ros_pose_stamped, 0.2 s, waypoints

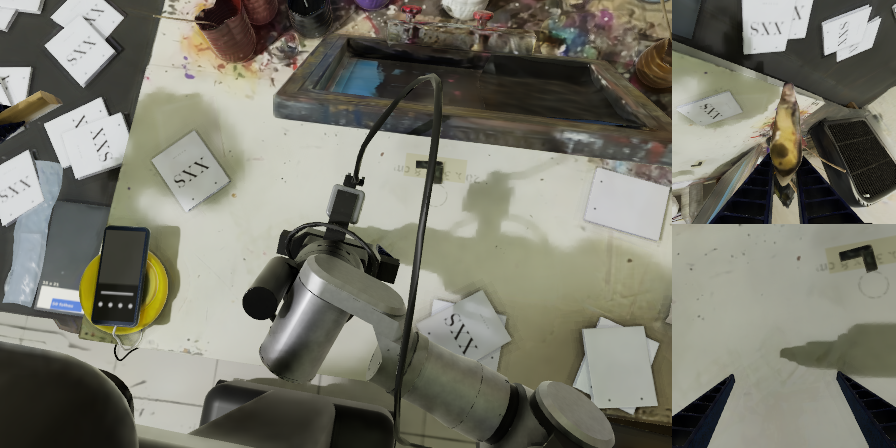R 310 -106 58, 50 2 -87, -9 -99 -7, 103. L 386 363 194, 56 -27 -79, 72 62 30, 21. Camera 175 -177 875, 19 10 -98, 16 -98 -7
right_pose: {position: {x: 0.3096, y: -0.1061, z: 0.0580}, orientation: {x: -0.964, y: 0.055, z: -0.259, w: 0.024}}
right_gripper: {position: 0.1025}
left_pose: {position: {x: 0.3855, y: 0.3629, z: 0.1942}, orientation: {x: 0.435, y: 0.839, z: 0.010, w: 0.327}}
left_gripper: {position: 0.0208}

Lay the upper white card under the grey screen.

right_pose: {position: {x: 0.2777, y: -0.1652, z: 0.0572}, orientation: {x: -0.954, y: 0.163, z: -0.252, w: -0.005}}
right_gripper: {position: 0.1030}
left_pose: {position: {x: 0.3855, y: 0.3629, z: 0.1942}, orientation: {x: 0.434, y: 0.839, z: 0.010, w: 0.327}}
left_gripper: {position: 0.0000}
